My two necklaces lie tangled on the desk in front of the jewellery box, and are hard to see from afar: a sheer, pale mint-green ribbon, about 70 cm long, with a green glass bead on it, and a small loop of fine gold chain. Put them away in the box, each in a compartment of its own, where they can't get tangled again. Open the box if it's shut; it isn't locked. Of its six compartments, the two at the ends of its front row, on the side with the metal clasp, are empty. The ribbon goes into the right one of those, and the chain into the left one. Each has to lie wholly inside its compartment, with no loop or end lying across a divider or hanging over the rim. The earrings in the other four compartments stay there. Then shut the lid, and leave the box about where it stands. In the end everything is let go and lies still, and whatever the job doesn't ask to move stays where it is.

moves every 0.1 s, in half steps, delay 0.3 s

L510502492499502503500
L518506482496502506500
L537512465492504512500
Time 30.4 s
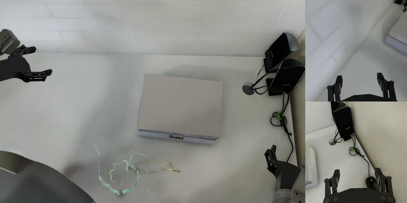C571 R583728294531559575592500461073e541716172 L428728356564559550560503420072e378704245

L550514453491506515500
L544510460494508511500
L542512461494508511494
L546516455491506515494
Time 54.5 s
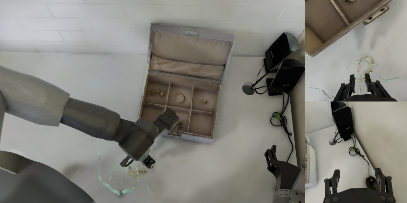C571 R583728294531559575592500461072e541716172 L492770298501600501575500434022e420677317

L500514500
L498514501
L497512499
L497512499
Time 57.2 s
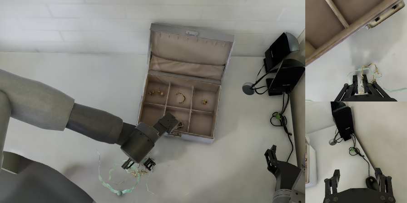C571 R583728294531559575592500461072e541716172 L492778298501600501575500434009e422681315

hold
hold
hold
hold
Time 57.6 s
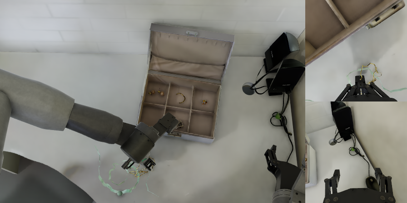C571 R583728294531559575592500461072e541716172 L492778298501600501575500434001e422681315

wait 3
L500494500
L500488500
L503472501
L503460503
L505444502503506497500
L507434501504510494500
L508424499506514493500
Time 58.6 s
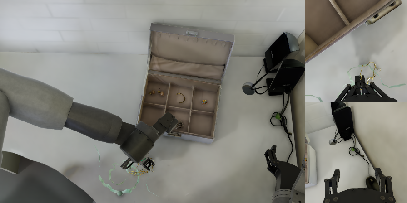C571 R583728294531559575592500461072e541716172 L491775297500600500575500434001e421679316

L509418501508516492500
L512416502507520491500
L511414506506520489500
L512414514508522488500
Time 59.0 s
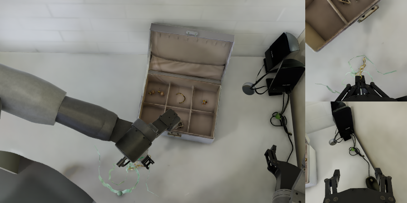C571 R583728294531559575592500461072e541716172 L492762297503600504570500429001e418673318

L516416522508524488500e476460504
L519416529508526488500e473458503
L520416533508526488500
L520420533508522488500
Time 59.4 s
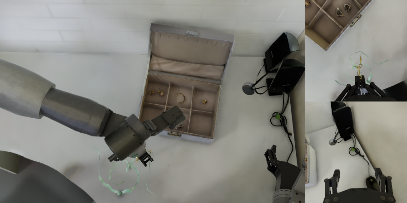C571 R583728294531559575592500461072e541716172 L493745299511599507558499419001e414665319

L516428532507520491500
L510448524507516495500e490438498
L507464517505510496500e495456498
L502484510
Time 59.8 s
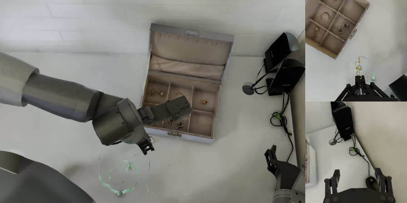C571 R583728294531559575592500461072e541716172 L497730304522597509543499410001e409654320

L500494504
hold
hold
hold
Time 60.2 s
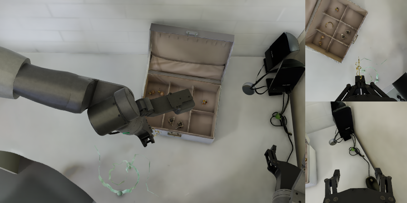C571 R583728294531559575592500461072e541716172 L498724307525596510537500407001e408646319

hold
hold
hold
hold
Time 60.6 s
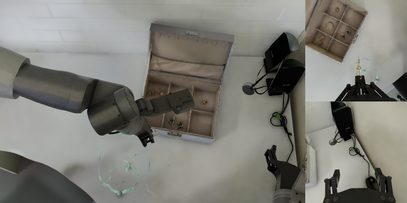C571 R583728294531559575592500461072e541716172 L498724307525596510537500407001e408646319

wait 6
L500504511
L500508520
L495516541499496503500
L495522556499494503500
L495530567501494502500
L495536565498496501500e498506501
L496526543e502496499
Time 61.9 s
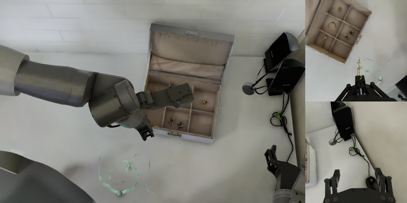C571 R583728294531559575592500461072e541716172 L498726312524597510537500407001e407647319

L495532539499496503500
L497544540
L496560528500496504500
L497564514498494505500
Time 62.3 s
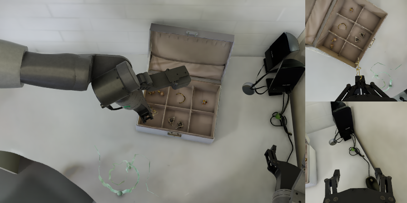C571 R583728294531559575592500461072e541716172 L498731323523597510539500408001e407649319

L500564504497496503500
L499564503497496503500
L498562496496496506500
L499558498496496506500
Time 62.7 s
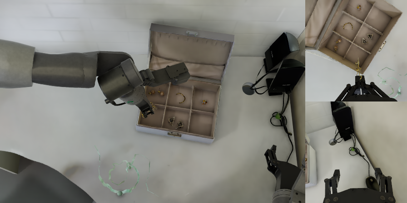C571 R583728294531559575592500461072e541716172 L497742329521597510542500409001e410653320

L499554498497496508500
L499550498497494508500
L502546499497496508500
L503544501497496508500
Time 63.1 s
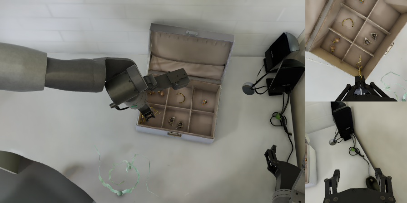C571 R583728294531559575592500461072e541716172 L497753329517598508544500410001e414658320

L505540502497496508500
L505538502496496506500
L503524501
L501520502498500505500e524498501
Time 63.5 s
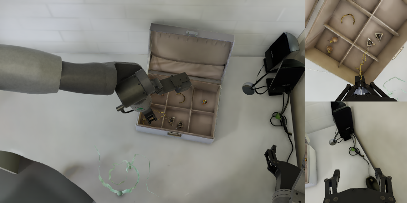C571 R583728294531559575592500461072e541716172 L498762329512599506547500412001e420661321

L503522503498500505500e529498501
L507520506500498504500
L504512505
L503512501
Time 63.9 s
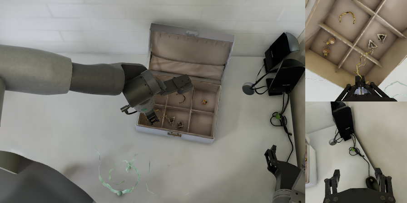C571 R583728294531559575592500461072e541716172 L498767329509600504548499412001e424663321

L503512501499498503500
L503514501
L503512503
L500510500
